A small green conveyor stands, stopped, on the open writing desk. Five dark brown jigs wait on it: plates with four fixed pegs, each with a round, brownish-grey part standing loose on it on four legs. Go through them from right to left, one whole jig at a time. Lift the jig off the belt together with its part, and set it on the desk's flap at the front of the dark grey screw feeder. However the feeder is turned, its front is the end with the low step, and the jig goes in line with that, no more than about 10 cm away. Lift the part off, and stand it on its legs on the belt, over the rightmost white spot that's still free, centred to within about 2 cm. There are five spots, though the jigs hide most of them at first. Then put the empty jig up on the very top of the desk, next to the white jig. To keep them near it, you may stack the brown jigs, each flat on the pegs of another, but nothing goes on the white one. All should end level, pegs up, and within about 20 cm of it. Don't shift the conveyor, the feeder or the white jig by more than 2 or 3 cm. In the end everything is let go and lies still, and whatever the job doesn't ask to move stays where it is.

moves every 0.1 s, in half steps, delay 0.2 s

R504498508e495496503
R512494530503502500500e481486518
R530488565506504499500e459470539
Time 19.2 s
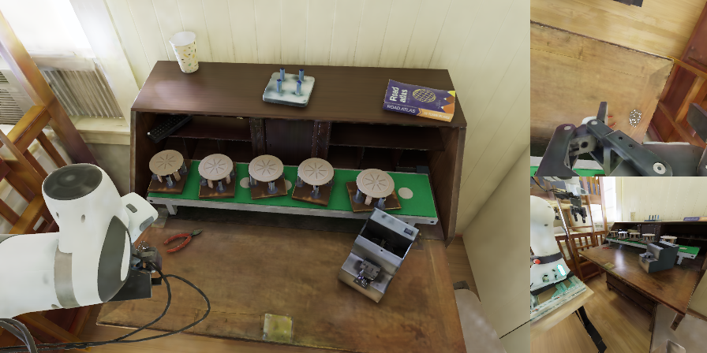C551 R419672322484599506402485487087e456590202

R557482609510508500500e435454569
R588480649514510498500e417438605
R621484683515510497500e411428644
R653494706515512497500e420426681
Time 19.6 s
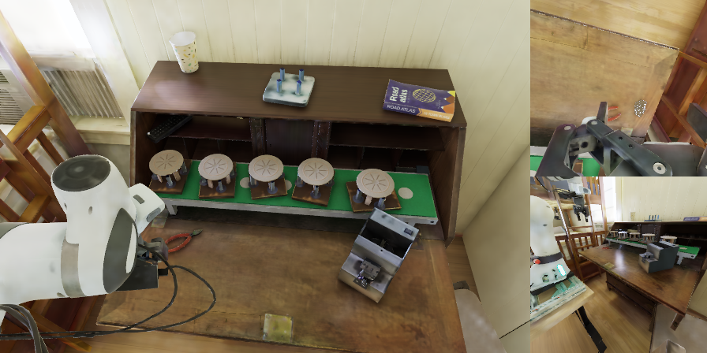C551 R424670330485598510402486489087e452587206

R690508720517512495500e444432716
R646514664511508499500e469450674
R675526662511508499500e500464686
R712534661515510497500e532480691
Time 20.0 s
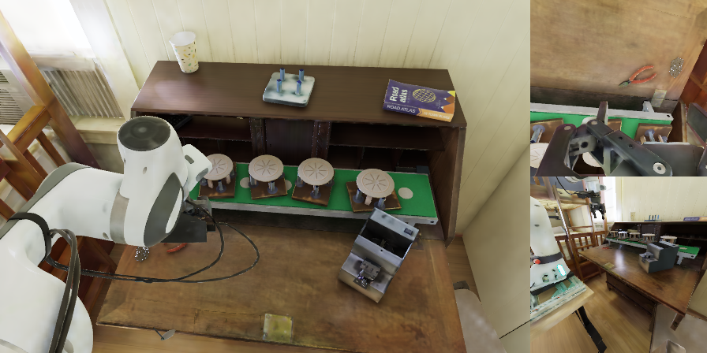C551 R446668356488597521401489496087e442579225

R669524624514508496500e530488646
R717540619515510497500e559500657
R756554609519512495500e589514658
R703542582517508495500e576516619
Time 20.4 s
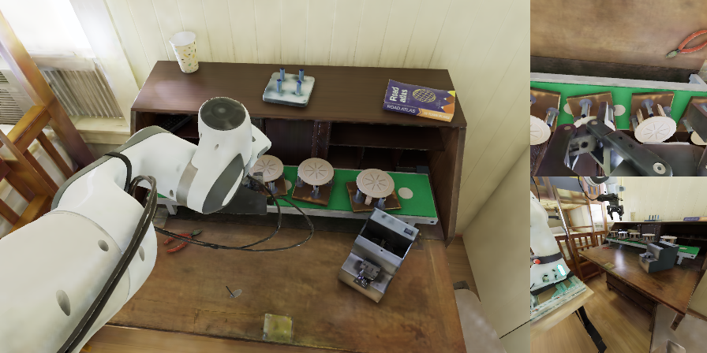C551 R475672375492596528400491501087e443575248

R742558565515512494500e602528619
R763566545516514492500e621540609
R705548535515510494500e596534579
R727558514516514492500e615544568
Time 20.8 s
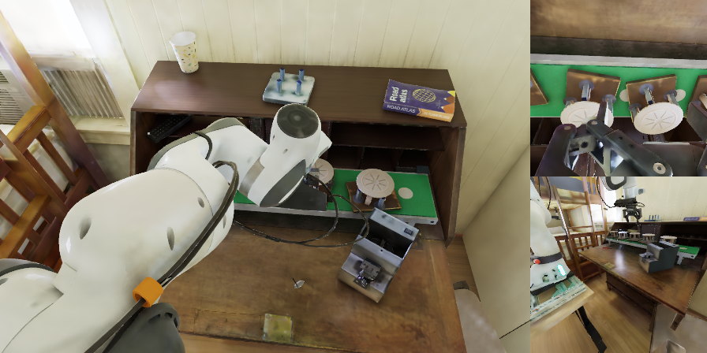C551 R508679384497593535400494508087e455577265

R732562498517514491500e623550551
R730564483517516491500e624554540
R699558477515514491500e611552527
R641542487512508494500e583542517
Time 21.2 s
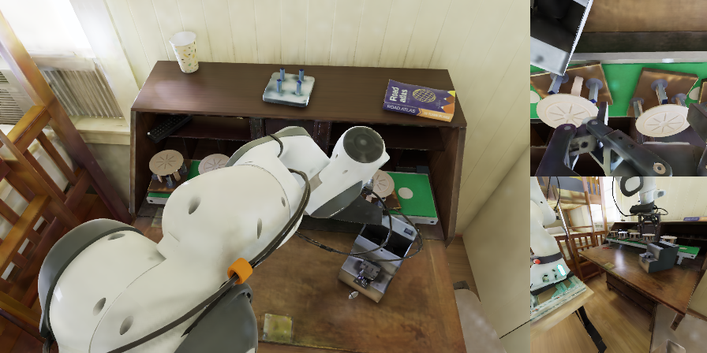C551 R542688383505591541401498516087e469582274

R576522504508504496500e550526511
R530504516507500498500
R507492521507498498500
R502490514505498497500
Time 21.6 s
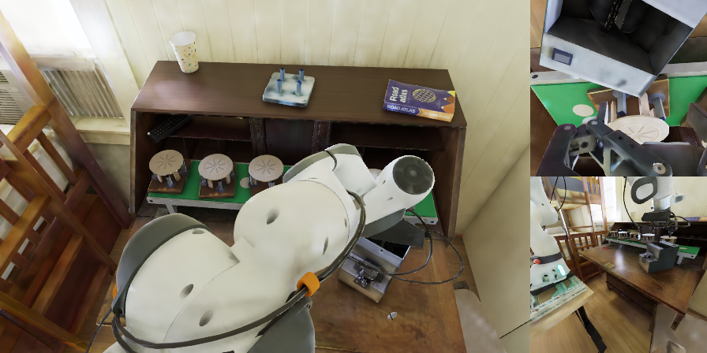C551 R564696378509590543402500522087e481588277

R504492508
R506496502
R506498499
R504500498
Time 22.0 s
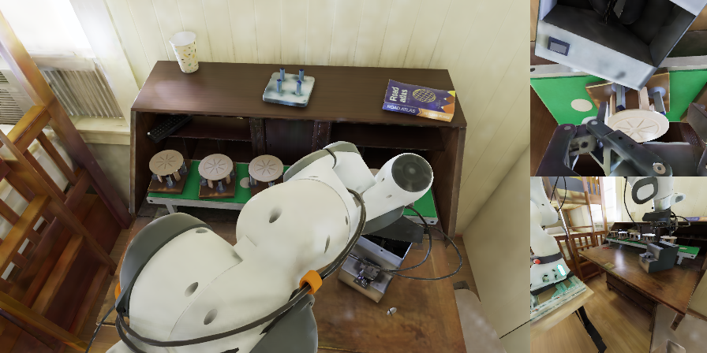C551 R563695381510589545402500521087e482588278

hold
hold
hold
hold
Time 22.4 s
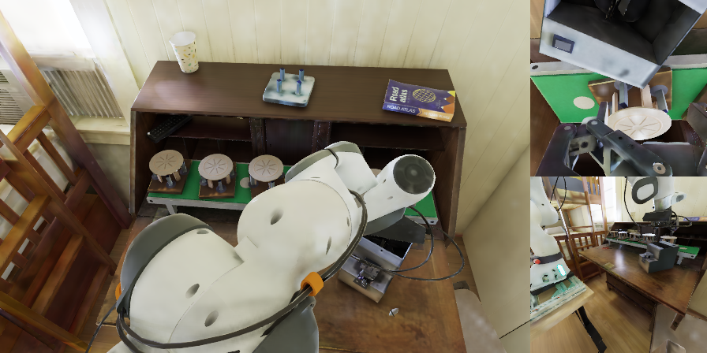C551 R564694381510588546402500521087e482588277

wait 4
R502526507
R505554517500498500500
R507578526
R511590532500496500500
R510568529
R513548538
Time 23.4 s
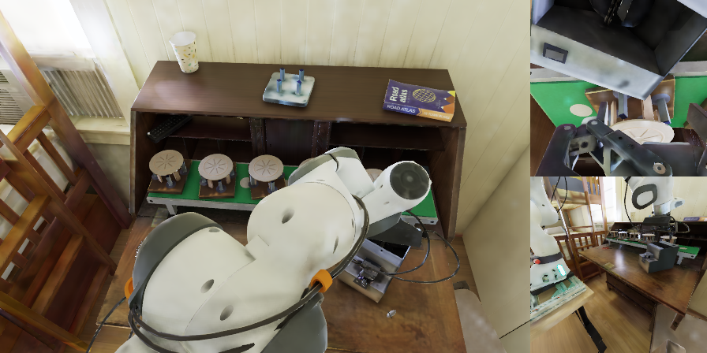C551 R564701382510588546402501521087e485591279

R512530546
R510520549
R507516549
R504512547
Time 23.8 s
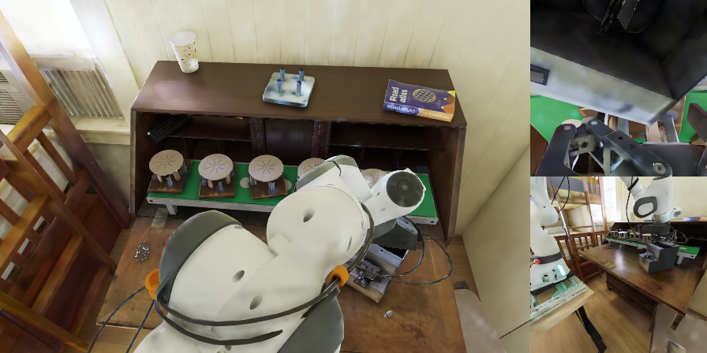C551 R565709385509588546402500520087e489595283

R502510540
R502506532
R506504528497506500500
R509504525497510500500
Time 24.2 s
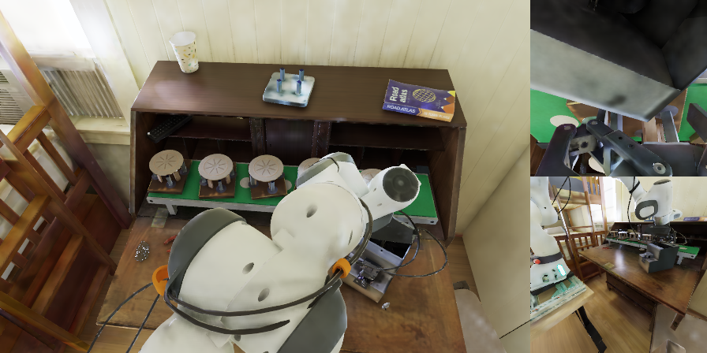C551 R564711391508588547402500518087e491598286

R507504523497510500500
R507504523496518499500
R509506525496524499500
R509504520496530499500
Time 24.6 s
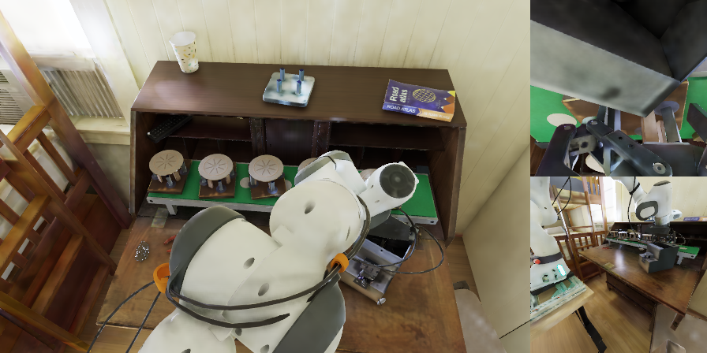C551 R564711393509588547402499521087e490599287

R510502516497532500500
R508502512497524500500
R507502511498514499500
R505502507498508499500
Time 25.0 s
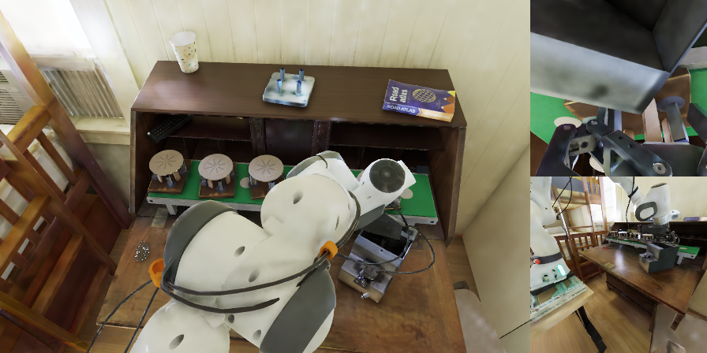C551 R564712395515588545406499533087e488599290

R505502507
R503502505
R503500505
R503500505
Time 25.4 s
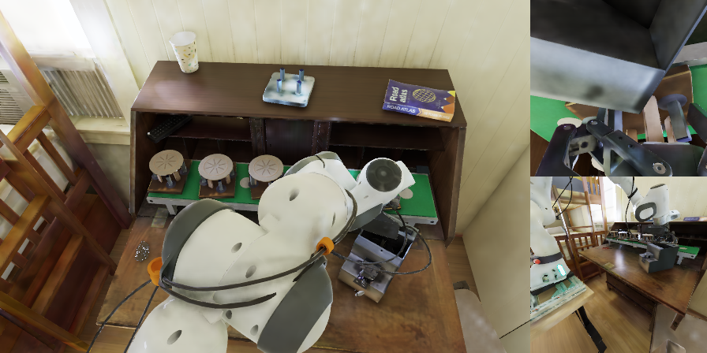C551 R565712395517588545407499536087e488600291

R503500505
R502500504
hold
hold
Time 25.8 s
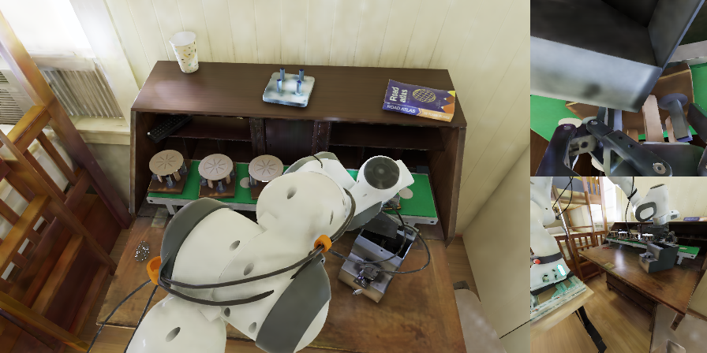C551 R565712395518588544407500537087e487600292

hold
hold
hold
R500500500499500502480
R500500500499500502480
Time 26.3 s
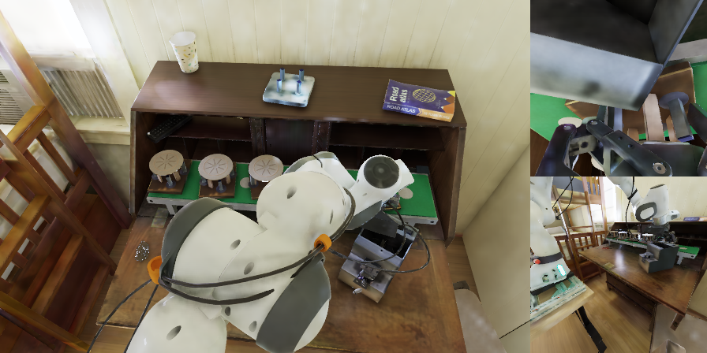C551 R565712396518588544407500538087e487600292

R497500500499498502484
R496500502499498502484
R497488500499498502484
R496476499
R497458500
R494442501
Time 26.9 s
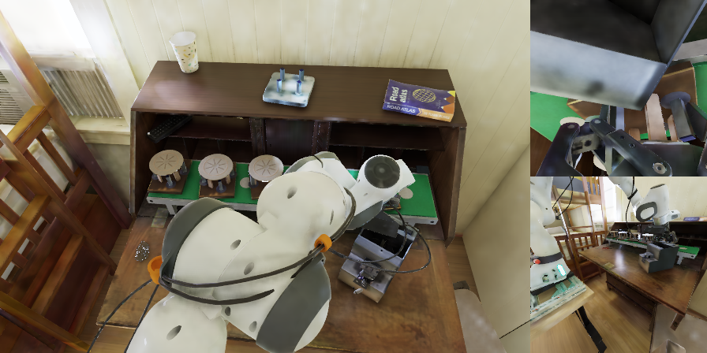C551 R566712396518588544407500538083e487600292

R494442501
R494444501
R496446502
R497446500
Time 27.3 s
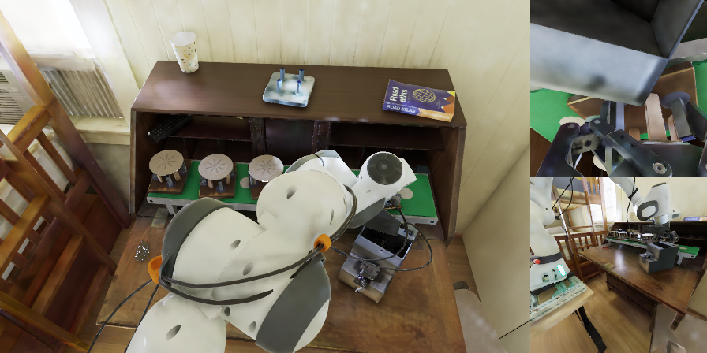C551 R566711396517589542407500537083e487600292

R500448500
R501458498
R502476494
R501494493
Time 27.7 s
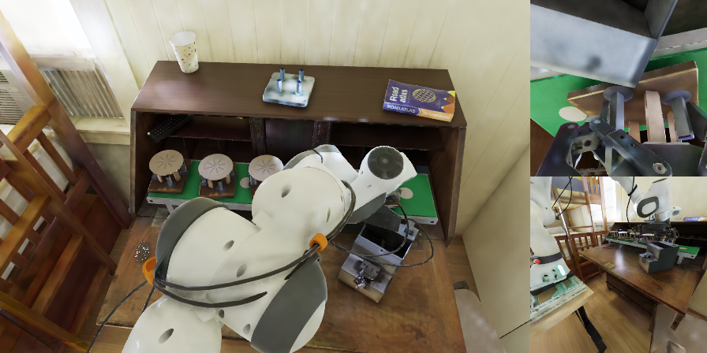C551 R565706396517589543407500537083e486598291

R498508493
R497512495
R498510499
R498508499
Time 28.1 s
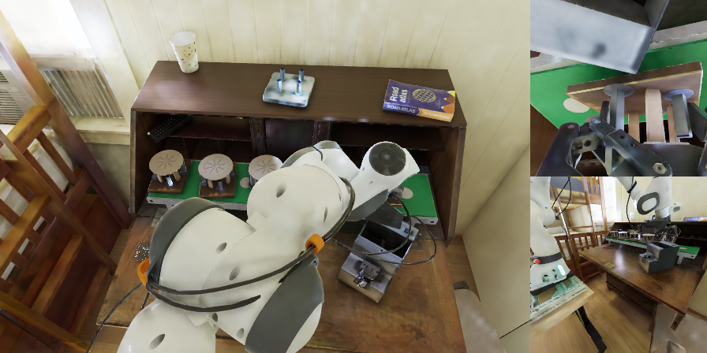C551 R565704396517589543407500537083e485597290

R498508499
R498508499
R498508499
R500506500
R500506500
R500506500
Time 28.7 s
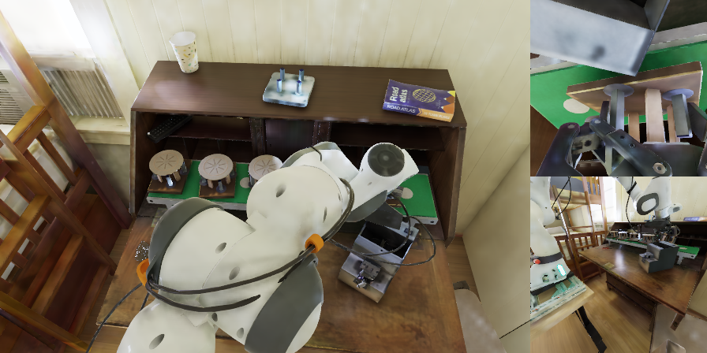C551 R565704396518588543407500537083e485597290

R500506500
R500504500
R500504500
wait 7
R502500504504500498490
R502500504508500496490
R503500505512500494490
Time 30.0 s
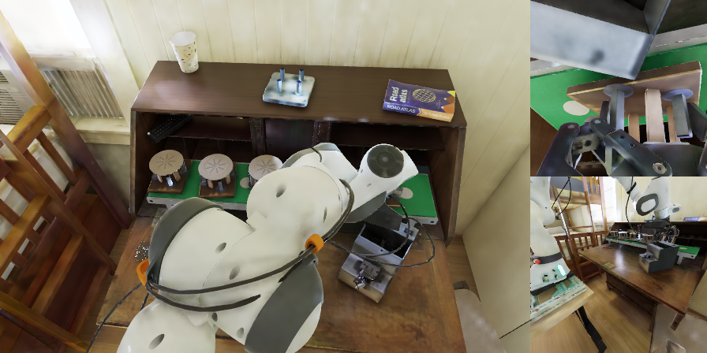C551 R565704395517588543407500537083e485597290

R503498505516498492490
R505496507519498489490
R505492509520496488490
R507488511513496490490
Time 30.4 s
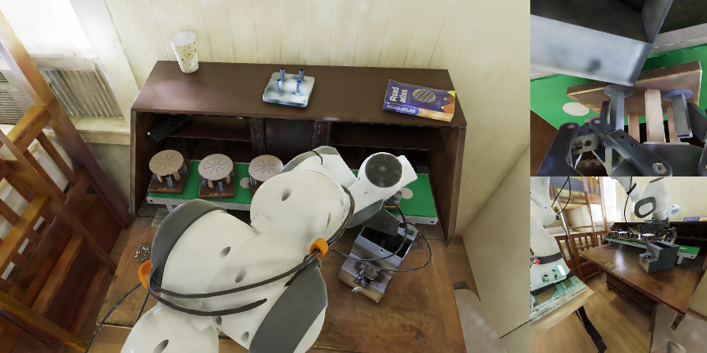C551 R565705395519586548408498539083e486597289

R507484511509496492490
R508482512505498494490
R508480512505498494490
R507480513503498492490
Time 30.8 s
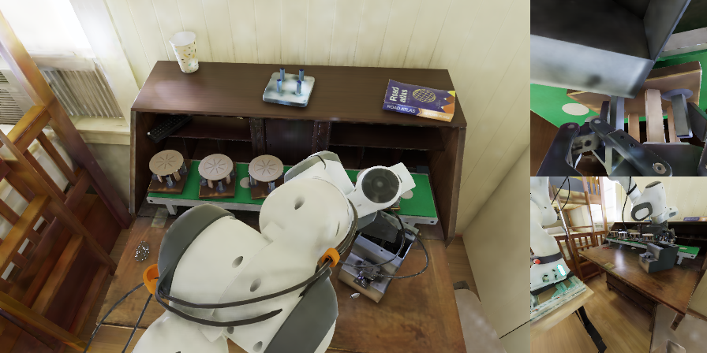C551 R565707395520582553408498538083e488597287

R507480511502498494490
R508484509
R506486505
R506488505
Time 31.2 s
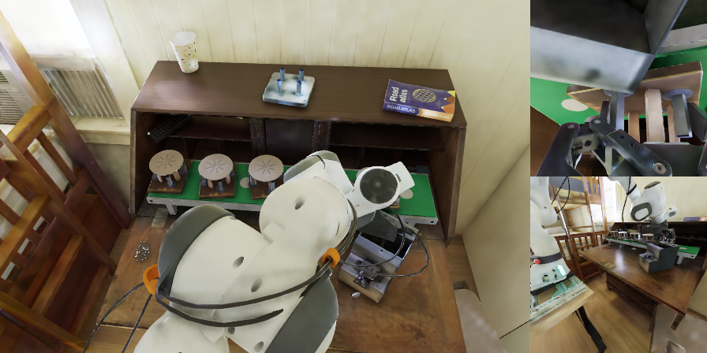C551 R565706396521582554407500537083e488597287

R505490504
R503492502
R500496500
hold
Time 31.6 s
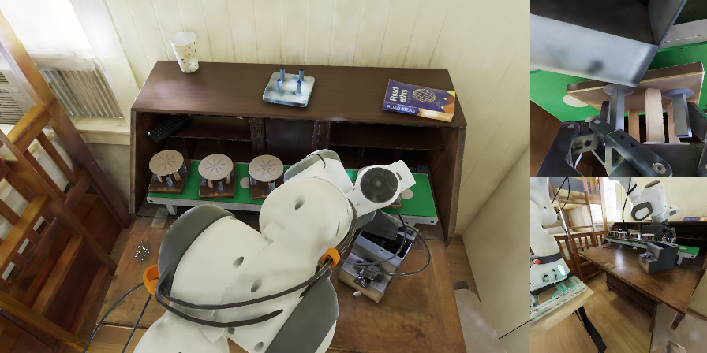C551 R566705396522581554407500537083e488597287

hold
hold
hold
hold
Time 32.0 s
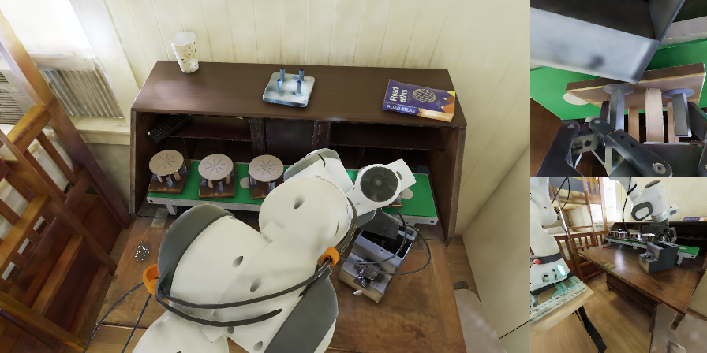C551 R566704397522581554407501537083e488597287

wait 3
R502502507
R506502515
R510506523
R514508531
R515514532498502503490
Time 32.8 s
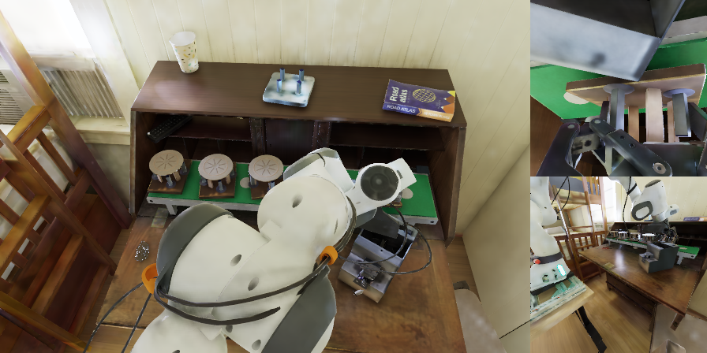C551 R566704397522581554407501537083e488597288

R517524534496502505490
R516532528493502505490
R514540524492502507490
R510546516491502505490
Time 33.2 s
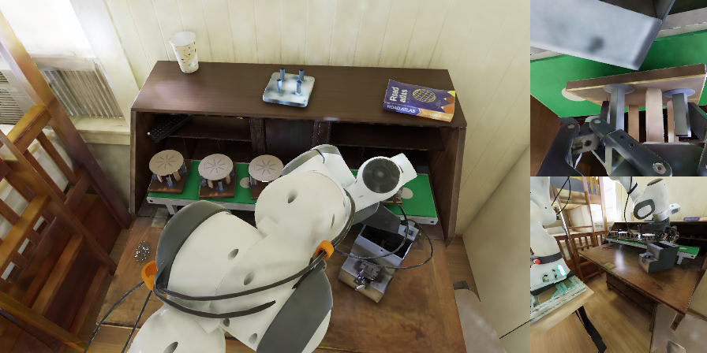C551 R567703399522582553407501536083e487598289

R507554511491502505490
R505558507491502505490
R503564505492502507490
R503566502492502507490
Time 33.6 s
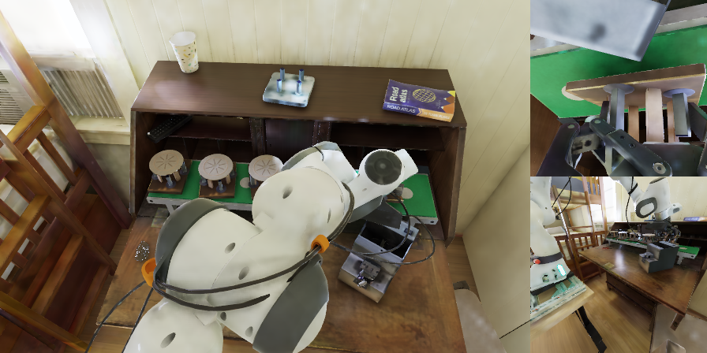C551 R567703400521584550407502536083e486598291

R503566502492502507490
R503564505492502507490
R503562505493502505490
R504558508495502506514
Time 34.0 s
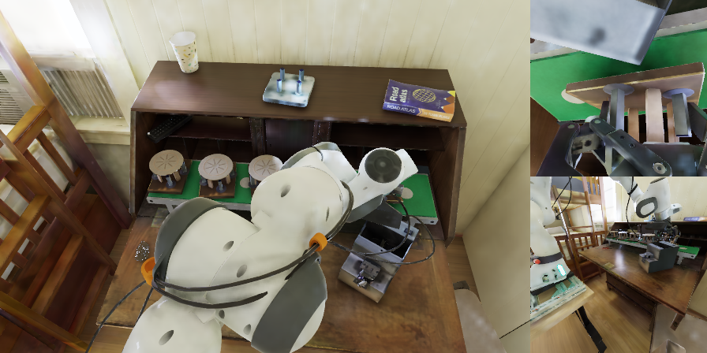C551 R567704399520585549407502536083e486599291

R505556509496502505500
R507558508496506505500
R503562502496508505500
R498564496496510505500
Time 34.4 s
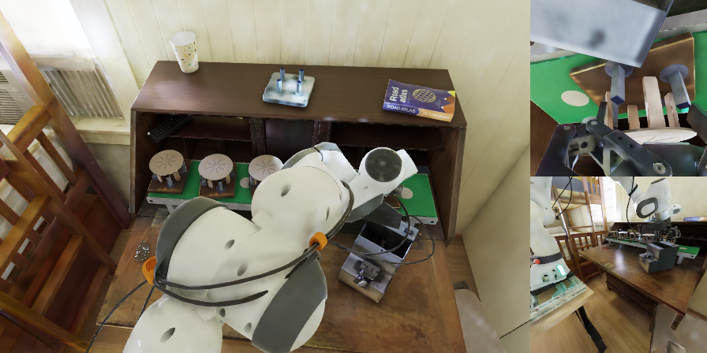C551 R567705400520585548407501537087e486599292

R495560491495512503500
R495552491496512502500
R495548491497512500500
R495544491497508500500
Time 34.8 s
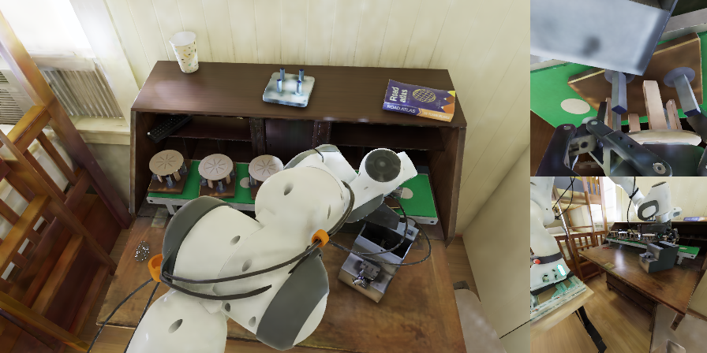C551 R568708401521586546409500541087e487601294

R495544491
R494544488
R494542488
R494542488
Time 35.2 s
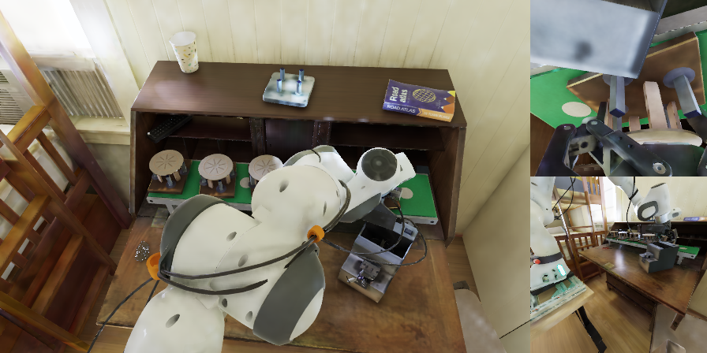C551 R568709401522586546410500544087e486602295

R493538489
R493528492
R493512492
R500500500
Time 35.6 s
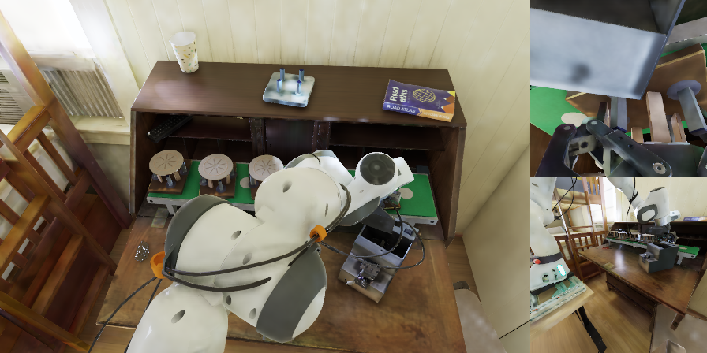C551 R568713400523587545411500545087e487603296

hold
hold
hold
hold
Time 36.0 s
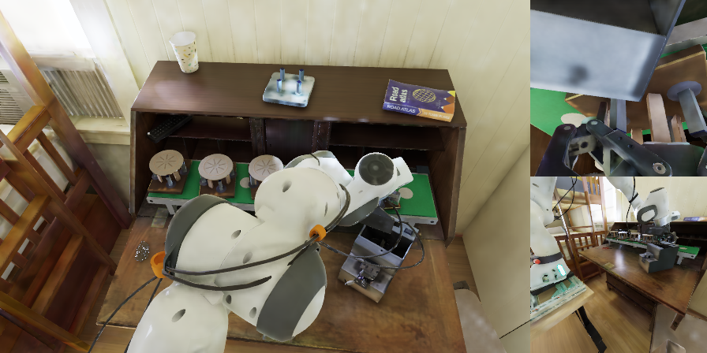C551 R568713400523586545411501545087e487603297

R497500495
R493500487496500502500
R489500481489500507500
R487502474483500509500
R486498473480500512500
R486496473479500514500
R482498471476498517500
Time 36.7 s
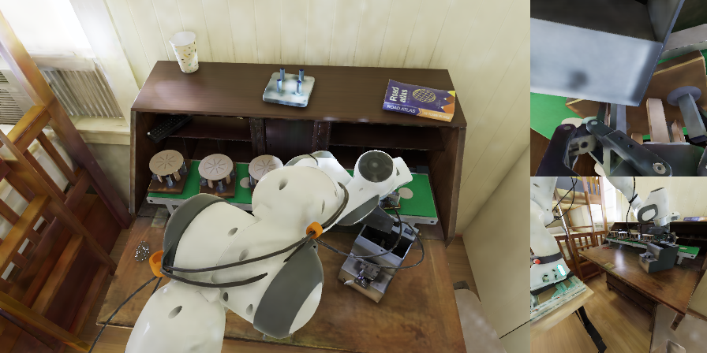C551 R568714399522589541411501545087e486603297

R484498475482498514500
R487498477484498510500
R489498481487500510500
R490498484489500507500
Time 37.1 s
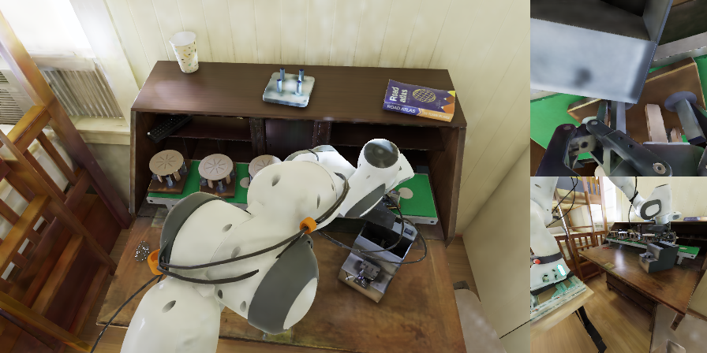C551 R567714397517593533411501545087e484603298

R492498488492498507500
R493498492495498506500
R493498492496498505500
R495498493
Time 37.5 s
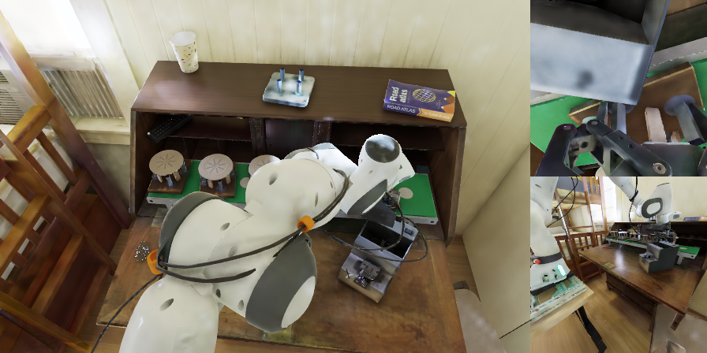C551 R566714396516594529411501546087e484603299

R495498496
R495498496
R497498498
hold
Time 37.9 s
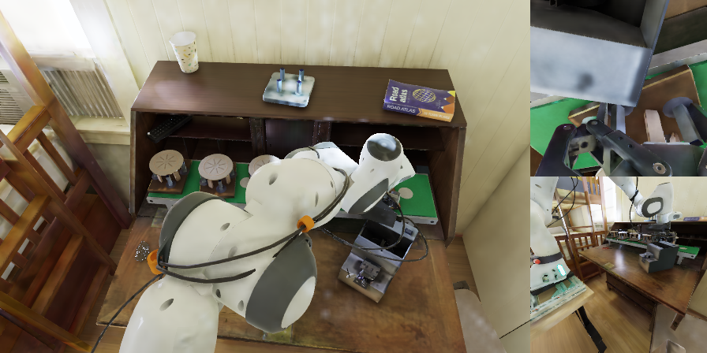C551 R566715395514595528411500545087e484603299

hold
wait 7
R498498499500500500476
R498498496500500500476
R497500498500500500479
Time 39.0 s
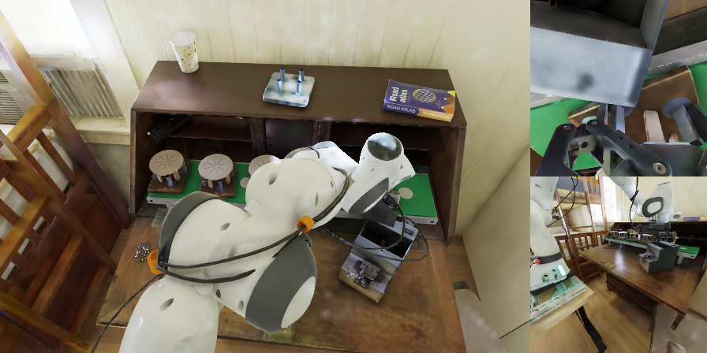C551 R565714395514595528411500545086e484603299

R500502497500500500480
R500502497500500500480
R500502497500500500480
R500496497
R500490497
R500480497
R500468497
R500454497
R500440497
R500440500
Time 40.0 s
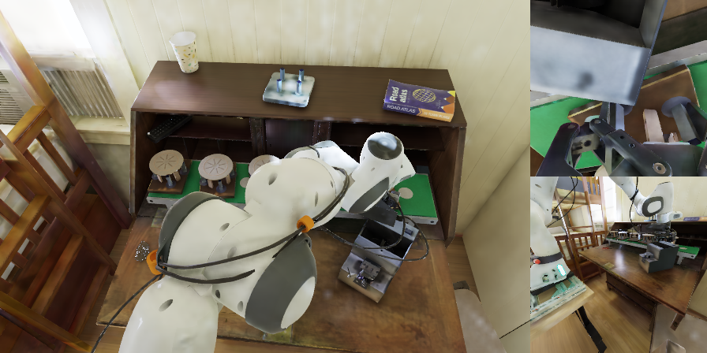C551 R565714395514595527411500545083e484603298

R502442504
R505446507
R507450511505502497490
R505456509505502497490
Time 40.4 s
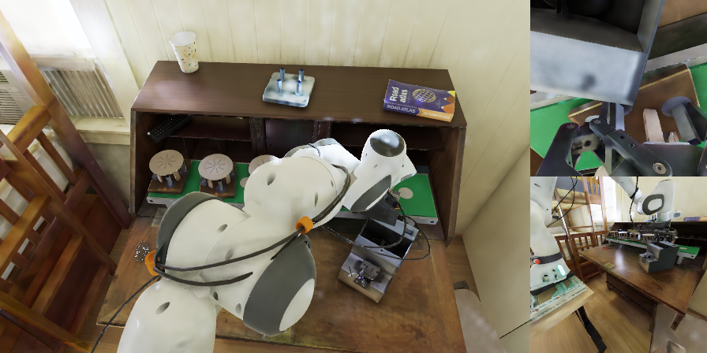C551 R564712393512596526410499544083e484602297

R505468507
R503484502
hold
R500508500
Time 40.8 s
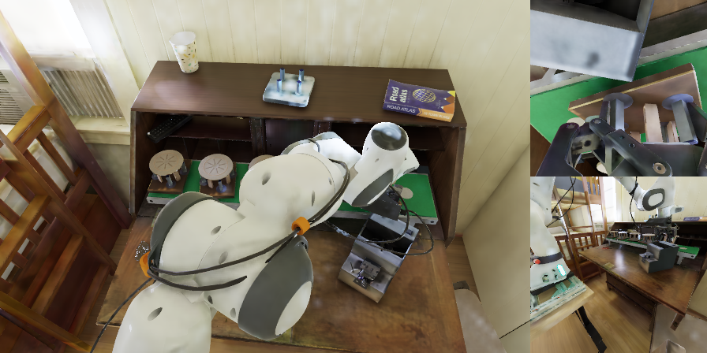C551 R565706395513595528410500544083e483600296

R500508500
R500508500
R500508500
R500508500
R500508500
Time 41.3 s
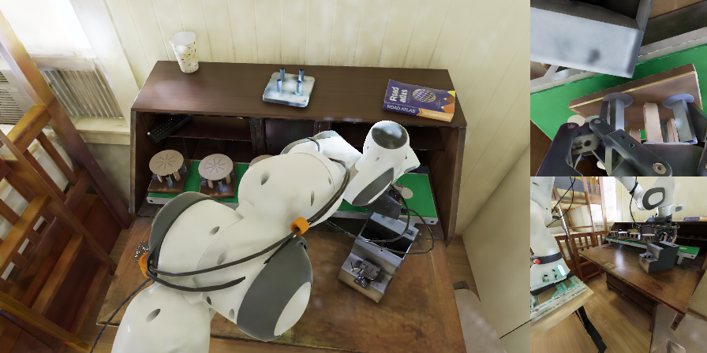C551 R565706395514595528410500544083e482600296

R500508500
R500508500
R500508500
R498514496497500500490
R496520492
R496526489494500501490
R494530488494500501490
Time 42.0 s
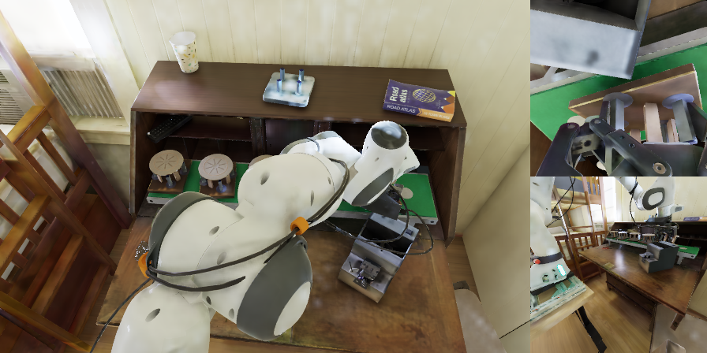C551 R565706395514595528411500545083e482600296

R495532491493500502490
R499534494493500502490
R500534500493498502490
R503532505493498502490
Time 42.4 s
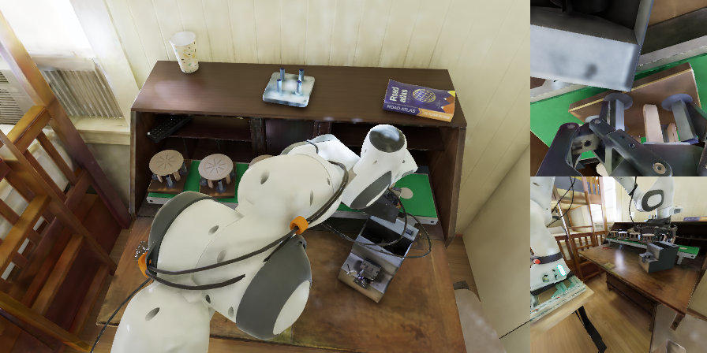C551 R564708393513596526411500545083e482600296

R505528507
R507524511
R509522515
R510520516
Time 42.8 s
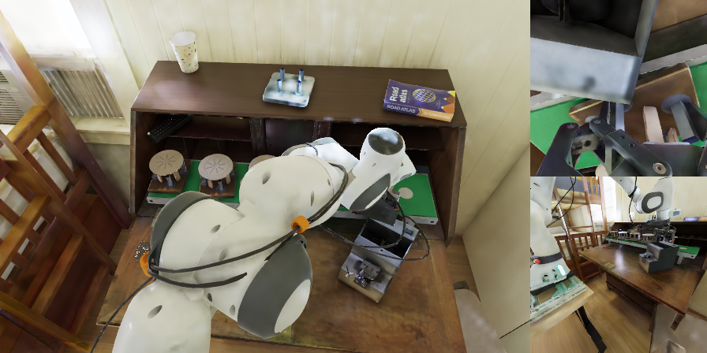C551 R564711392513596525411500546083e482600297

R509518517
R511514519497498500514
R511512519
R511510519
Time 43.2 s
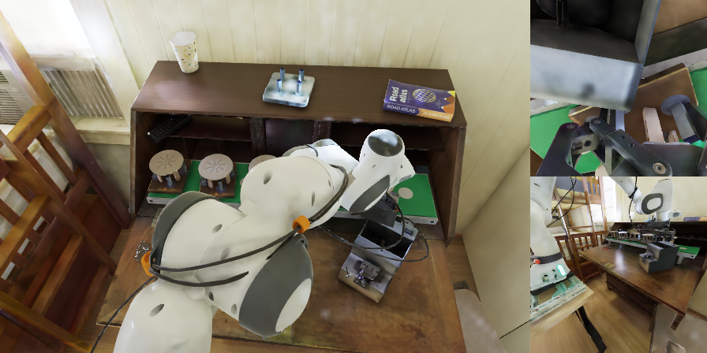C551 R563713392512596524411500546083e483601297

R511510519
R505520509492498504500
R502526501489498507500
R501522496489498507500
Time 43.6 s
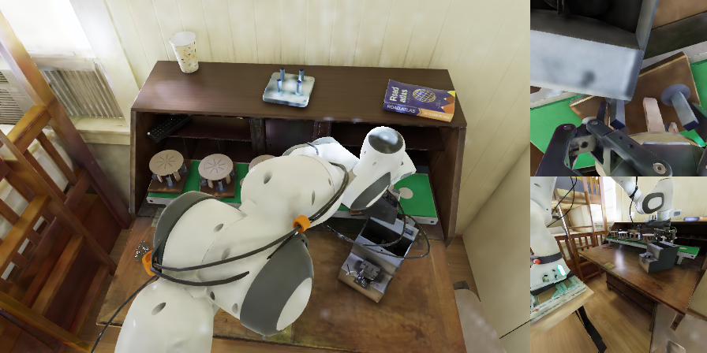C551 R564712393513596524411500545087e483602298

R501516496491498505500
R500516497493498502500
R500516497
R500516497
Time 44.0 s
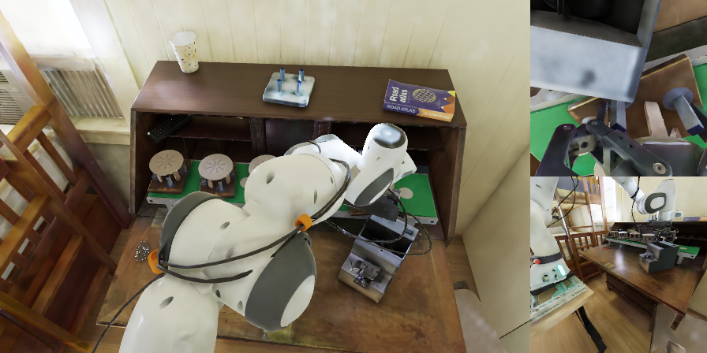C551 R564713393510597520410500544087e484604299

R500516497
R500516497
R500516497
R500516497
R500516497
R500516497
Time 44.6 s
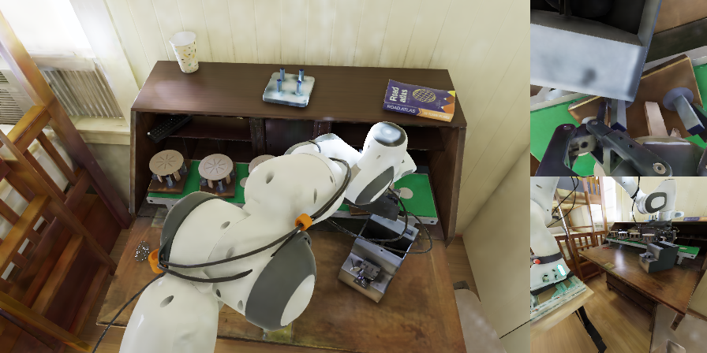C551 R564713393510598519410500544087e484604299

R500514497
R500514497
R500514497
R500516497
R496512492496500502500
R493508487495500503500
R491510483491500505500
R488512480488500506500
R491508485491500505500
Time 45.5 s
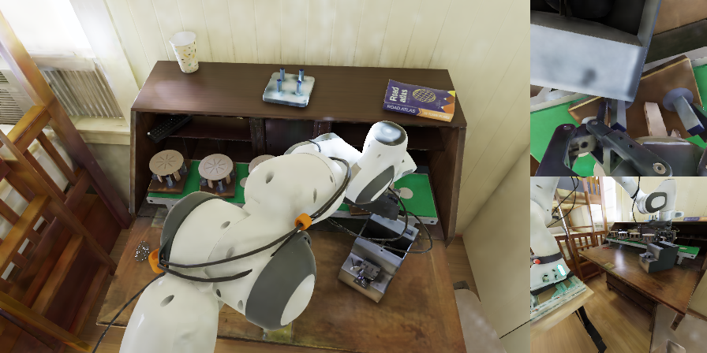C551 R564714393509598518410500544087e484604300

R492504491493500505500
R492506491495500503500
R492506491
R493506492
